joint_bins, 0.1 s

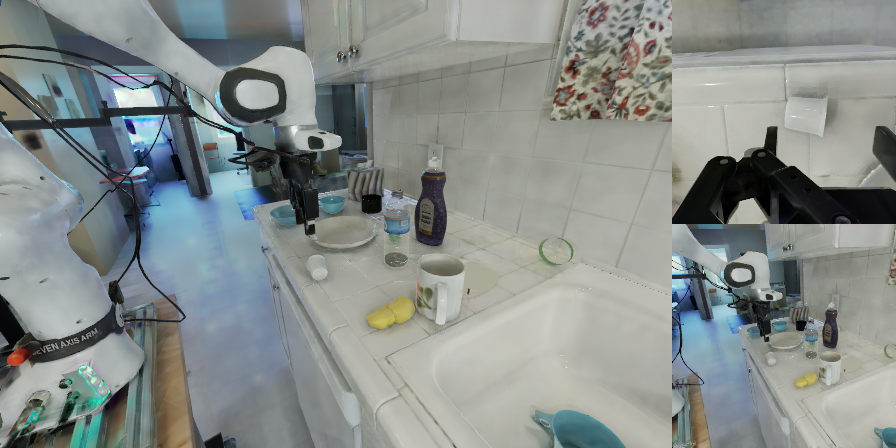R joints -6 -13 -2 -140 -3 126 3, 443 -68 134, -3 -3 -100, 15 99 -3, 72. Camera 217 -602 376, 46 80 -38, 85 -52 -7

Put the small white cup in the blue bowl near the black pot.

128 129 128 128 129 130 129 209
